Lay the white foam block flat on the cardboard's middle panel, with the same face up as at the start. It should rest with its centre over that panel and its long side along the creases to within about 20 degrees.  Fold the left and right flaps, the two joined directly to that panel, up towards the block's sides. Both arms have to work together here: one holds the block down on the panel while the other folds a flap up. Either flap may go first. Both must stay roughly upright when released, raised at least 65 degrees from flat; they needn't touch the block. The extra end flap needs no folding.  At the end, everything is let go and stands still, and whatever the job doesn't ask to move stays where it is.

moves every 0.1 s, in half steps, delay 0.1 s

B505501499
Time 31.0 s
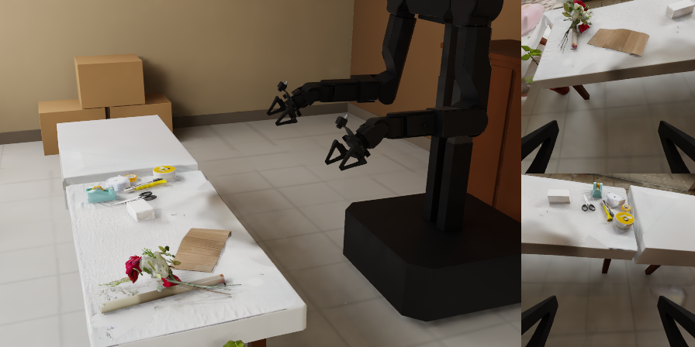C519 R509636789418554482470485594100e618611831 L553639664424557467470515594099e666612693

B510502501
B514503501
B518504502
B520504502
B521504502
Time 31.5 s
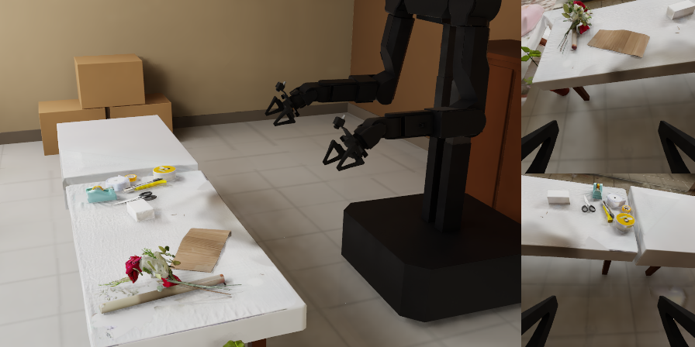C519 R507636787418554482470485594100e616611830 L550639663424557467470515594099e663612692

B521504501
B521504501
B521505502
B521505502
B521505502
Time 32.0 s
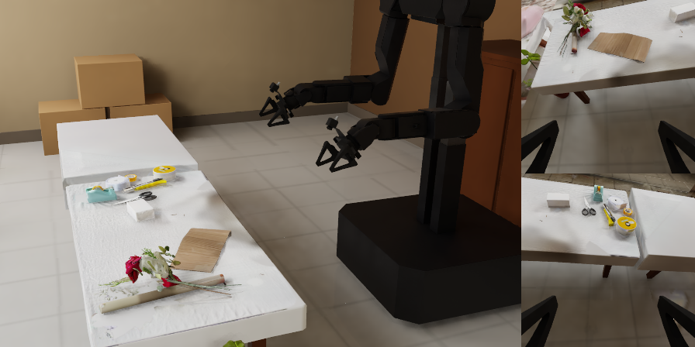C519 R501636784418554482470485594100e610611827 L545639660424557467470515594099e658612689

B521505502
B521504502
B520504502
B520504502
B520505502
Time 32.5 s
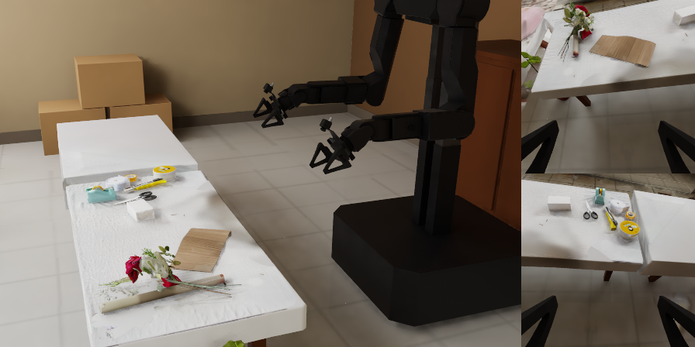C519 R495636780418554482469485594100e604611824 L540639656425557467470515594099e653612686

B520505501
B521505501
B521505502
B521504502
B521504502
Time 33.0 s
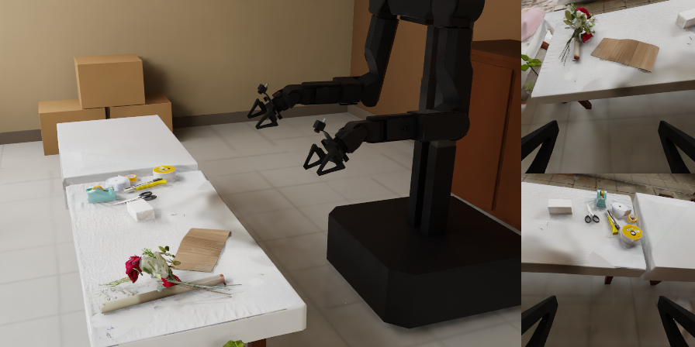C519 R490636777418554481469485594100e599611821 L535639653425557467469515594099e648612683

B521504502
B521505502
B521505502
B521505502
B521505502
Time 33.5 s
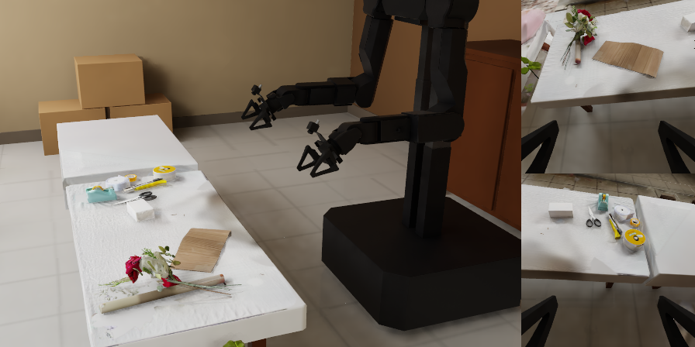C519 R484636773418554481468485594100e593611817 L530639649425557466469515594099e643612680

B520504502
B520504502
B520504502
B520505502
B521505502
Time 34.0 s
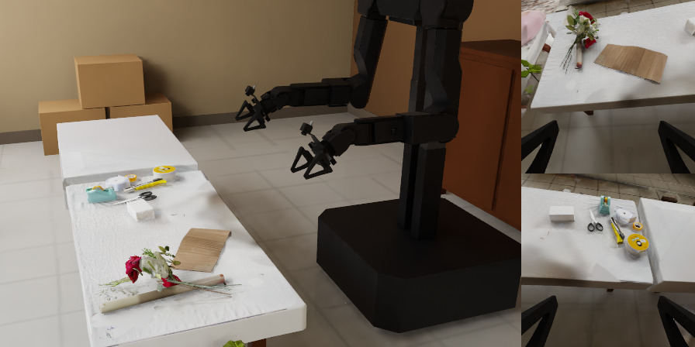C519 R479636769418554480468485594100e587611814 L525639645425557466469515594099e637612677

B521505502
B521505502
B521504502
B521504501
B521504501
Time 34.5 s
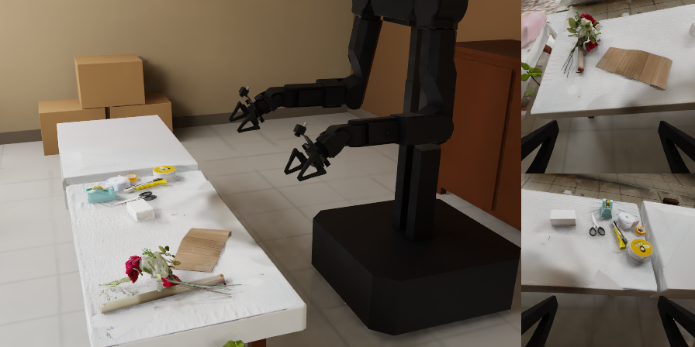C519 R473636765419554480467485593100e582611810 L520639641425557466468515594099e632612673

B521505502
B521505502
B521505502
B521505502
B520504502
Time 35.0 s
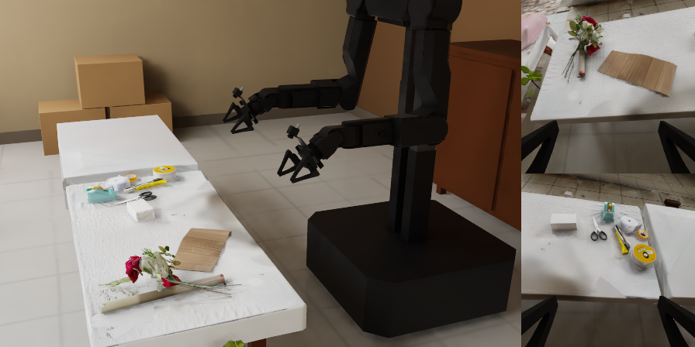C519 R468636761419554480467485593100e576611807 L515639638425557465468515593099e627612670

B520504502
B520504502
B521505502
B521505502
B521505502
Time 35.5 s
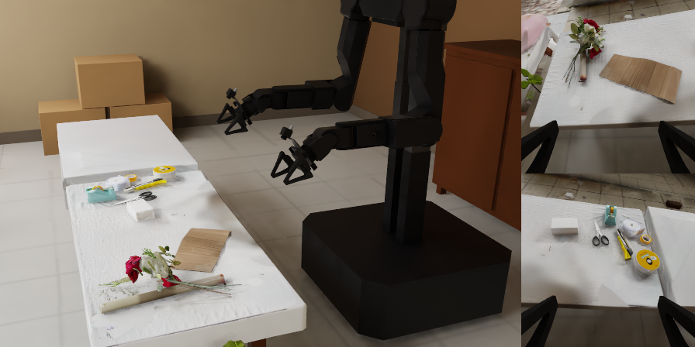C519 R463636758419554479467485593100e571611804 L511639635425557465467515593099e623612668

B521505502
B521504502
B521504502
B521504502
B521504502
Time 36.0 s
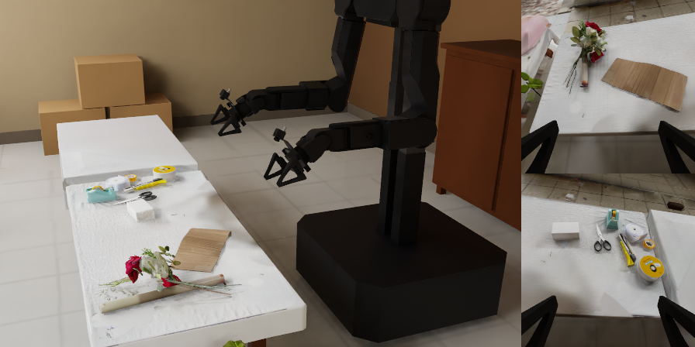C519 R457636753419554479466485593100e565611800 L505639630426557465467515593099e617612664

B520505502
B520505502
B520505502
B521505502
B521504502
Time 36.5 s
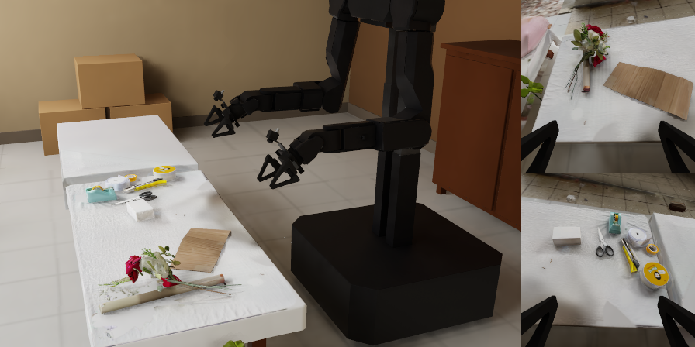C519 R452636750419554479466485593100e560611797 L501639627426557464466515593099e613612661

B521504501
B521504501
B521504502
B521505502
B521505502
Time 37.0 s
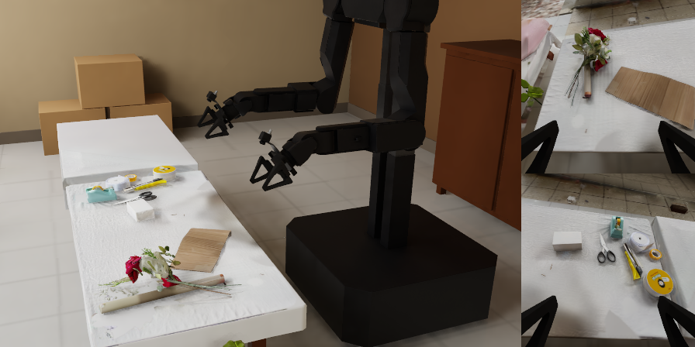C519 R446636745419554478465485593100e553611793 L496639623426557464466515593099e607612657

B520505502
B520505502
B520504502
B521504502
B521504502
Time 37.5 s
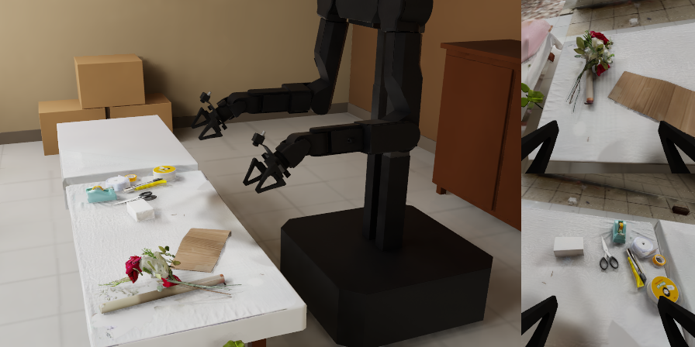C519 R441636742419554478465485592100e548611790 L491639619426557464466515593099e603612654

B521504502
B521505502
B521505502
B521505502
B521505502
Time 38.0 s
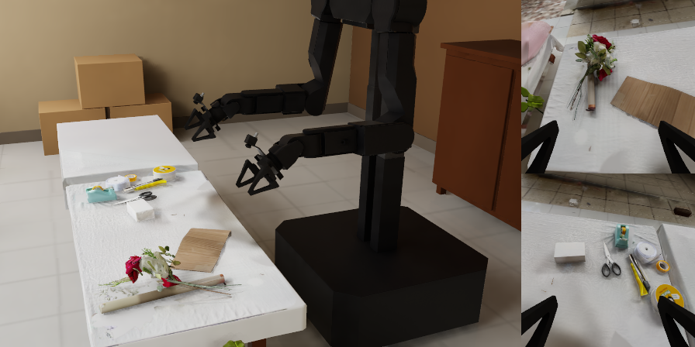C519 R435636737419554477464485592100e542611786 L486639615426557463465515593099e597612651

B521504502
B521504502
B521504502
B520504502
B520505501
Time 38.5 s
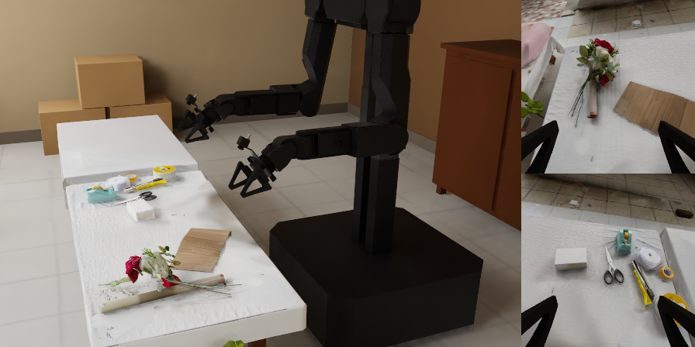C519 R430636733419554477464485592100e537611782 L481639611426557463465515592099e592612647

B520505501
B520505502
B521505502
B521504502
B521504502
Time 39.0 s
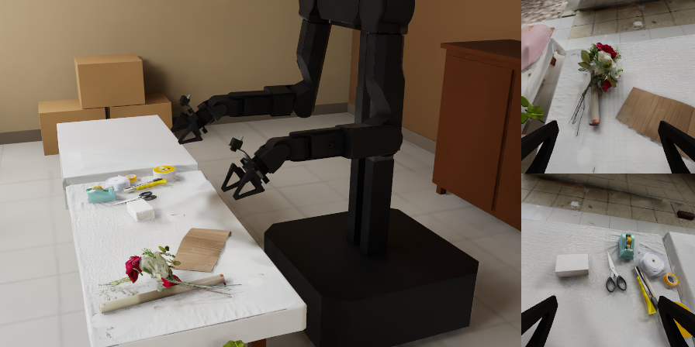C519 R425636729419554477464485592100e531611779 L477639607427557463464515592099e588612644

B521504502
B521504502
B521505502
B521505502
B521505502
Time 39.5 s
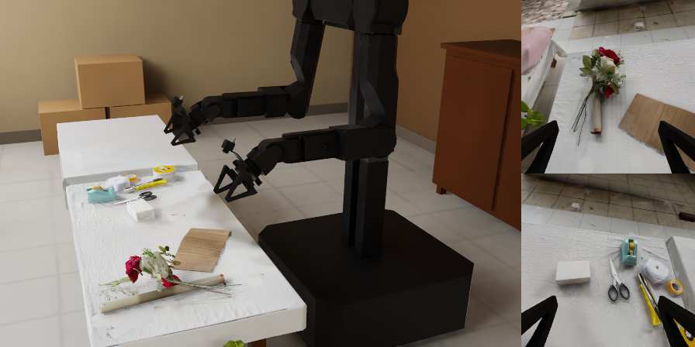C519 R419636725420554476463485592100e526611775 L472639603427557462464515592099e583612641

B521505502
B521504502
B521504502
B520504502
B520504502
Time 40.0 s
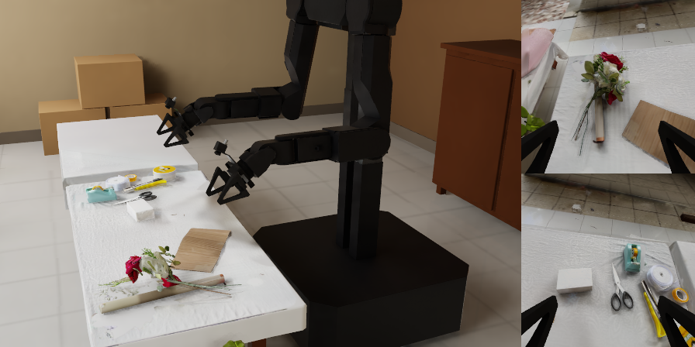C519 R414636721420554476463485592100e520611771 L467639599427557462463515592099e578612637

B520505502
B521505502
B521505502
B521504502
B521504502
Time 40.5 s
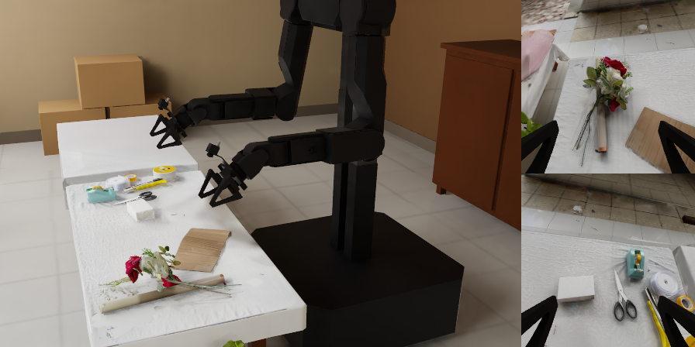C519 R410636717420554476462485591100e515611768 L463639596427557462463515592099e573612634

B521504502
B521504501
B521505502
B521505502
B521505502
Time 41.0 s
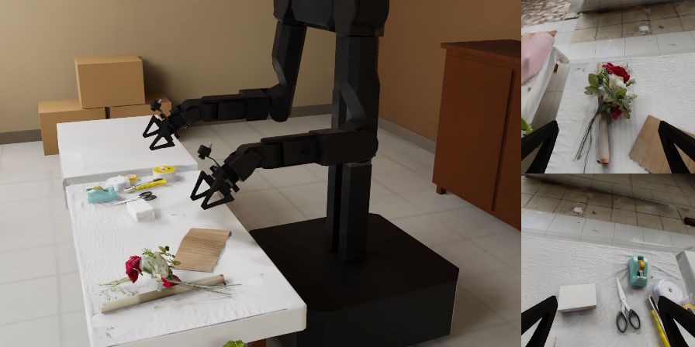C519 R404636712420554475462485591100e509611764 L458639592427557461463515592099e568612630

B521505502
B520504502
B520504502
B520504502
B521504502
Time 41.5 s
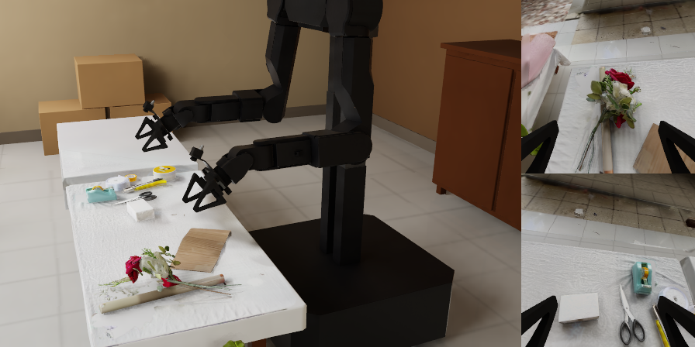C519 R398636708420554475461485591100e504611760 L453639588428557461462515591099e563612627

B521504502
B521505502
B521505502
B521505502
B521504502
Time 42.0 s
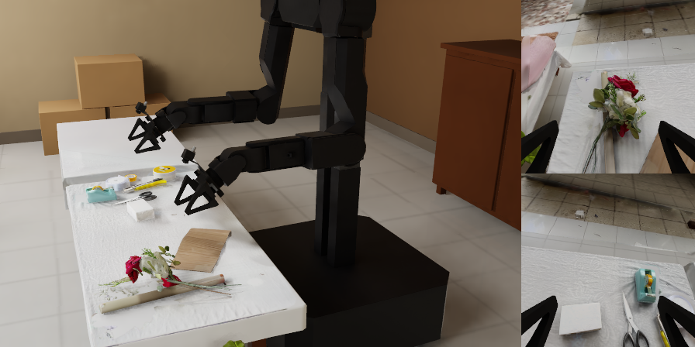C519 R393636704420554475461485591100e498611756 L448639584428557461462515591099e558612623

B521504502
B521504501
B521504501
B521505502
B520505502
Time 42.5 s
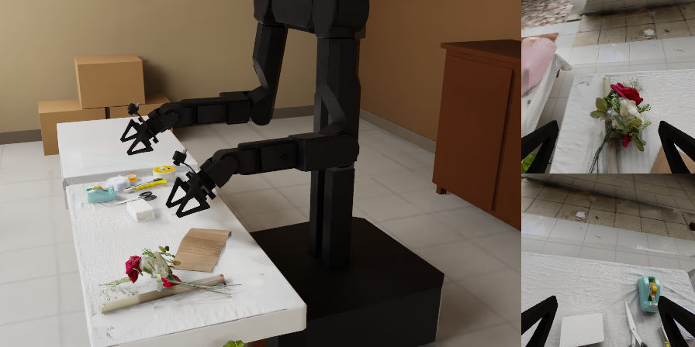C519 R388636700420554474461485591100e493611753 L444639580428557460461515591099e553612620

B520505502
B520504502
B521504502
B521504502
B521504502
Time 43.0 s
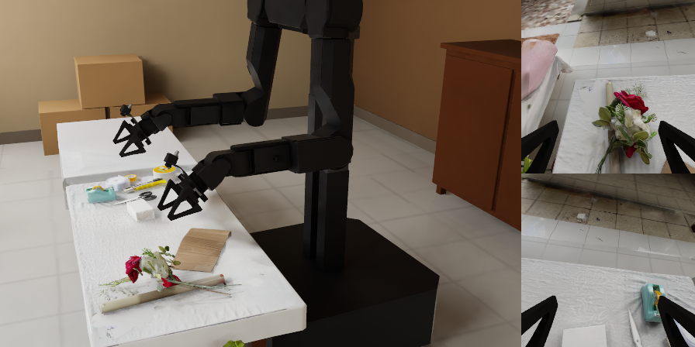C519 R383636695420554474460485591100e487611749 L439639576428557460461515591099e549612616

B521505502
B521505502
B521505502
B516503501
B511502501
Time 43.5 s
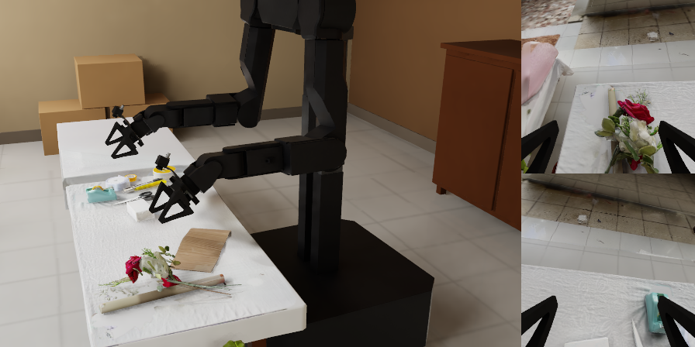C519 R378636691420554473460485590100e482611745 L434639571428557460461515591099e544612613

B506501500
hold
hold
hold
R504506502509488495500 L499502513509504495486
R508510501517474492500 L499506528517510490486
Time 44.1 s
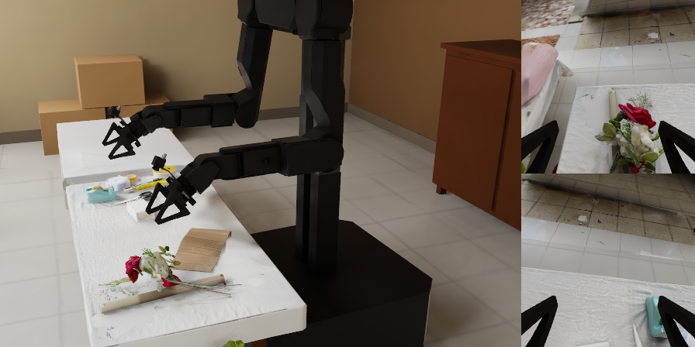C519 R376636690420554473460485590100e480611744 L433639570428557459460515591099e542612612

R506512511523470493500 L496500538519512491479
R505514513523470493500 L494494539518510493487
R507514505521470492500 L490492546518510493479
R506516507523470493500 L488494552520512494487
R509522510524470491500 L484494561519512496479
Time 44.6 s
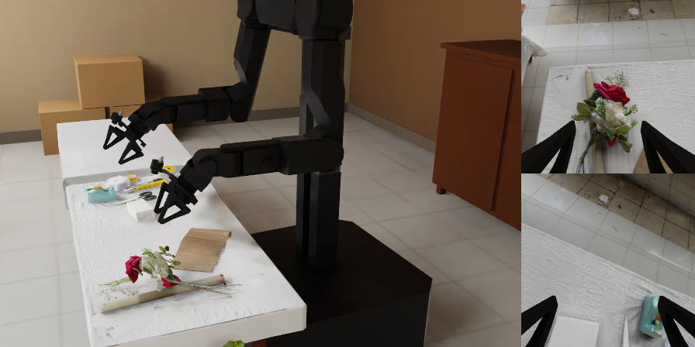C519 R380640690434566465437476573100e474607754 L435643580433571477469502595064e542612612

R510526511524470491500 L480494570520512494487
R510526511522470490500 L477496582522514495479
R510528511522470490500 L477494577521512496487
R509530515524472491500 L480496574522512495479
R511532514524472491500 L480498574520512494487
